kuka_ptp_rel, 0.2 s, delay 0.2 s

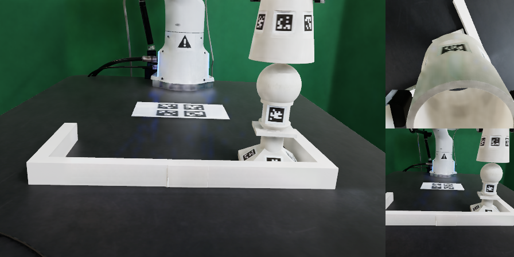R joints 35 17 -28 -115 11 130 74, 591 94 243, 0 2 -100, 47 88 2, 66. Camera 1092 -71 212, -95 9 -30, 8 100 5

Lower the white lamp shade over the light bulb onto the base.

PTP_REL {A1 -0.59, A2 0.00, A3 0.60, A4 0.05, A5 -0.26, A6 0.00, A7 0.17}
GRIP(24.7)
